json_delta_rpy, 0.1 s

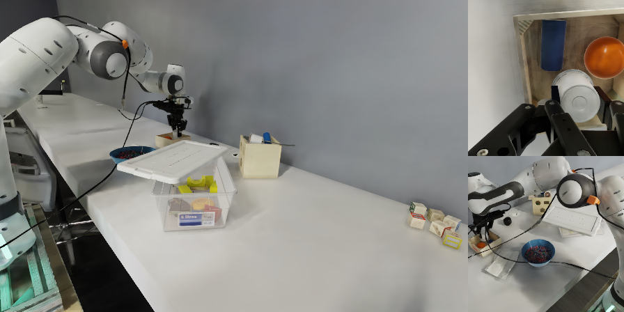R 707 308 73, 6 11 -99, -11 99 10, 39. Camera 60 -749 367, 68 66 -32, 71 -71 6

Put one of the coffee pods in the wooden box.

{"arm": {"position": {"x": -0.1, "y": 1.0, "z": -3.5}, "grip": 0.00}}
